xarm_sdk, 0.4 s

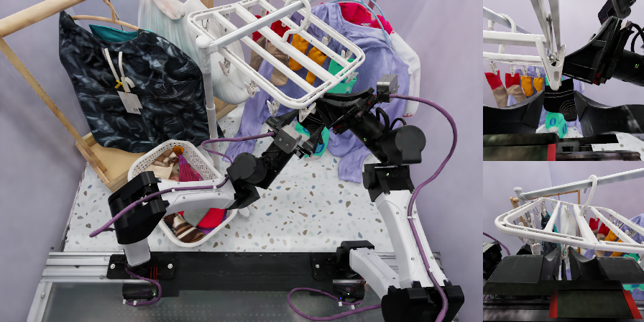R 291 -166 434, 65 69 32, 75 -65 -13, 16. L 275 -151 378, 65 -59 49, -66 -75 -4, 65. Camera -165 16 957, 49 -1 -87, 0 -100 1
right.set_servo_cartesian([291.2, -165.6, 433.6, -21.4, -70.0, -110.7])
right.set_gripper_position(161)
left.set_servo_cartesian([274.9, -151.1, 378.0, -4.5, -60.8, 142.7])
left.set_gripper_position(643)

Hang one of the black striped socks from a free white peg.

right.set_gripper_position(0)
left.set_servo_cartesian([278.3, -153.3, 382.3, -4.0, -60.0, 142.3])
left.set_gripper_position(536)
